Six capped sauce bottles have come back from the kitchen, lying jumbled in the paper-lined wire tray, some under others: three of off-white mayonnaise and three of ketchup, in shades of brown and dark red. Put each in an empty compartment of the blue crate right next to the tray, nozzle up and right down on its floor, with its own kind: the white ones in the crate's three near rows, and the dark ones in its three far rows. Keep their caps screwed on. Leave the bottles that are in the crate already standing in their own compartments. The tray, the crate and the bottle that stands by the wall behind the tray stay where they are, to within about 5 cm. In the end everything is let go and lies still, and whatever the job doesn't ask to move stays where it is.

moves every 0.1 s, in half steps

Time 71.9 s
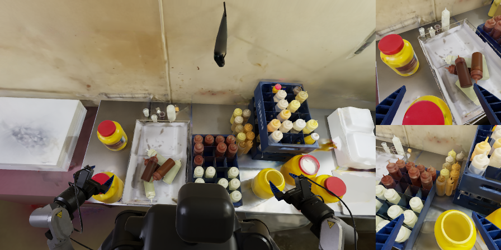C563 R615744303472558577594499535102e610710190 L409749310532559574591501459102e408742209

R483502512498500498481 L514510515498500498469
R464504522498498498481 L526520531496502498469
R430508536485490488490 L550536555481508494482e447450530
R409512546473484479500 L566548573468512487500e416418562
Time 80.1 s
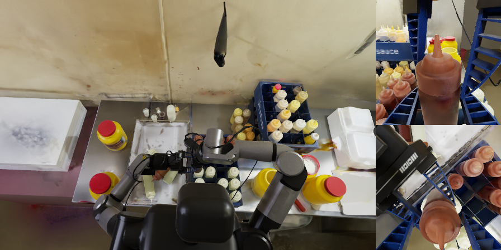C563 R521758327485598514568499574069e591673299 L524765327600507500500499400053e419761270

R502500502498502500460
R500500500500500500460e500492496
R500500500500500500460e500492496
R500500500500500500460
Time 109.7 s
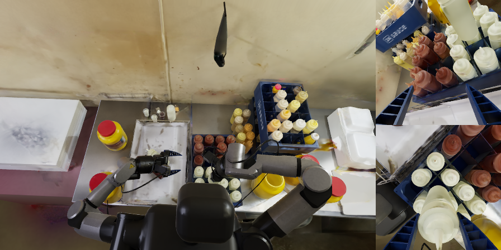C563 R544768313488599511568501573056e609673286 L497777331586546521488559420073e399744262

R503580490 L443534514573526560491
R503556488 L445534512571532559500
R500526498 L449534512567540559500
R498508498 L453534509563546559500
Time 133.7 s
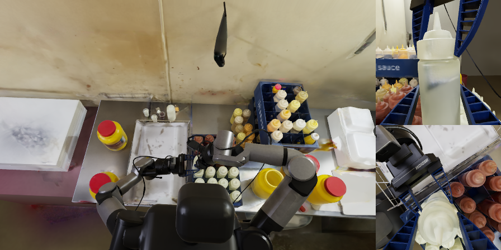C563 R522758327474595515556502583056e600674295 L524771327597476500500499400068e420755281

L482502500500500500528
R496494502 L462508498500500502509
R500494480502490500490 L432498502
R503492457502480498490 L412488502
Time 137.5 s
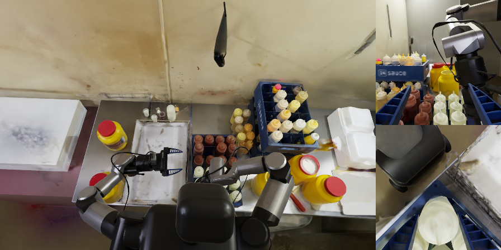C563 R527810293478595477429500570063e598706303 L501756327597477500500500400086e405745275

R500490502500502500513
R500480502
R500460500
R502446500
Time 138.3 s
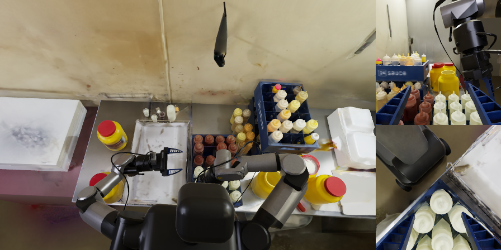C563 R532783293478595476429501571070e606690296 L501756327597477500500500400086e405745275

R597422523
R614442526
R619456521
R613460522
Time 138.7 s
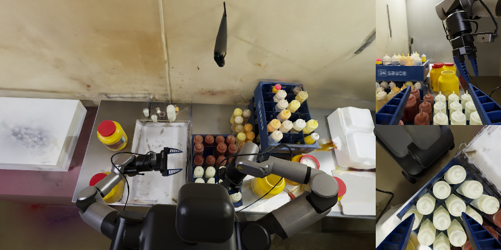C563 R554771297478595477428500570070e620683279 L501756327597477500500500400086e405745275

R586472517
R560480513
R529490505
R508498503
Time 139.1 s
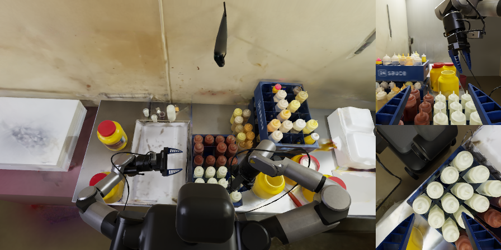C563 R565767299478595478429500571070e625682270 L501756327597477500500500400086e405745275

hold
hold
hold
hold
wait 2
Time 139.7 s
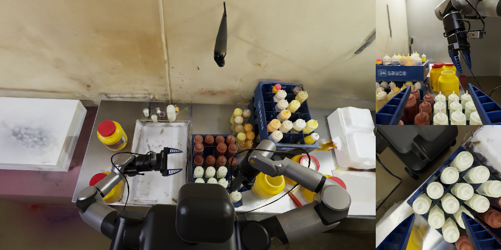C563 R565767299478595478429500571070e625682270 L501756327597477500500500400086e405745275

hold
hold
hold
hold
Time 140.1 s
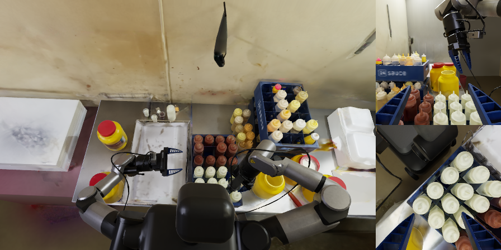C563 R565767299478595478429500571070e625682270 L501756327597477500500500400086e405745275

hold
hold
hold
hold
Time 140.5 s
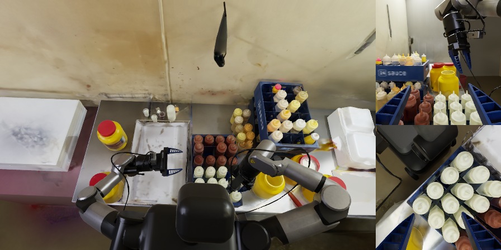C563 R565767299478595478429500571070e625682270 L501756327597477500500500400086e405745275

done
